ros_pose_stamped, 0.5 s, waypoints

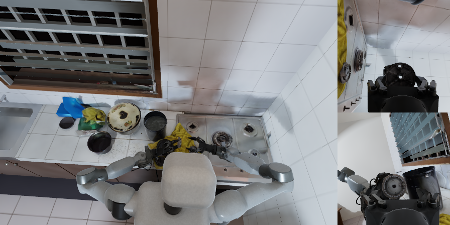R 426 -84 179, 17 98 5, 96 -16 -22, 88. L 424 -26 179, 41 -89 20, 1 22 98, 75. Camera -112 8 1351, 55 4 -83, 6 -100 0
right_pose: {position: {x: 0.4259, y: -0.0836, z: 0.1788}, orientation: {x: -0.574, y: -0.382, z: -0.500, w: 0.524}}
right_gripper: {position: 0.0881}
left_pose: {position: {x: 0.4236, y: -0.0260, z: 0.1788}, orientation: {x: 0.611, y: 0.166, z: 0.127, w: 0.763}}
left_gripper: {position: 0.0747}

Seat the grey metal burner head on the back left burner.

right_pose: {position: {x: 0.4231, y: -0.0796, z: 0.1825}, orientation: {x: -0.565, y: -0.355, z: -0.513, w: 0.540}}
right_gripper: {position: 0.0894}
left_pose: {position: {x: 0.4279, y: -0.0293, z: 0.1792}, orientation: {x: 0.578, y: 0.182, z: 0.118, w: 0.786}}
left_gripper: {position: 0.0338}
